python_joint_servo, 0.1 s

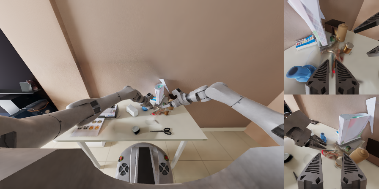R joints -62 -62 -21 -112 56 -57 15, 359 -206 144, 56 43 -71, 61 -79 1, 90. L joints 30 20 64 -76 -49 50 -8, 406 -107 62, 41 -53 -74, -79 -62 0, 26. Base. Camera -236 22 614, 86 -1 -51, -1 -100 0
right.servo_j([-1.081, -1.078, -0.364, -1.952, 0.973, -0.999, 0.255])
right.gripper.move(0.090)
left.servo_j([0.524, 0.355, 1.111, -1.320, -0.859, 0.866, -0.138])
left.gripper.move(0.026)
base.move(0.000, 0.000, 0.000)

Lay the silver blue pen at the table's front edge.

right.servo_j([-1.093, -1.097, -0.358, -1.947, 0.973, -0.985, 0.270])
right.gripper.move(0.091)
left.servo_j([0.509, 0.326, 1.118, -1.277, -0.851, 0.854, -0.149])
left.gripper.move(0.025)
